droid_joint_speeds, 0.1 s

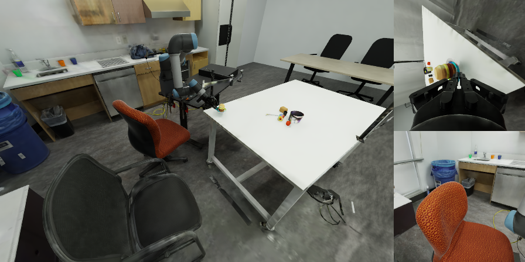R joints -188 -31 111 -211 -59 60, 680 167 865, 64 43 -63, -52 -36 -77, 5. Camera 1599 -573 1545, -66 40 -63, 52 86 0

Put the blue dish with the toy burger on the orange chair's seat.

[-0.37, -0.15, 0.52, -0.17, 0.24, -0.35, 1.00]
